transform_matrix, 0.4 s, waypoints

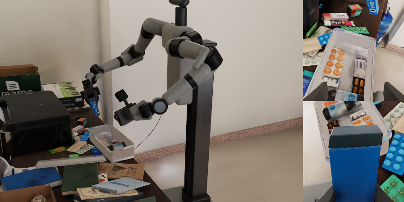R 485 -99 148, -4 86 -50, 96 -10 -25, 29. L 428 251 217, 25 -90 -35, -91 -34 22, 49. Base. Camera 788 1720 832, -31 -89 -34, -94 33 0
right matrix: 0.262 0.964 -0.043 0.485 0.495 -0.096 0.864 -0.099 0.829 -0.247 -0.502 0.148; gripper: 0.029
left matrix: 0.320 -0.914 0.248 0.428 -0.269 -0.339 -0.901 0.251 0.908 0.221 -0.355 0.217; gripper: 0.049
base: 0.000 0.000 0.000

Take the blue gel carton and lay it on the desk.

right matrix: 0.145 0.986 -0.081 0.482 0.739 -0.054 0.671 -0.135 0.658 -0.157 -0.737 0.123; gripper: 0.023
left matrix: 0.330 -0.859 0.391 0.394 -0.408 -0.503 -0.762 0.352 0.851 0.092 -0.517 0.235; gripper: 0.050
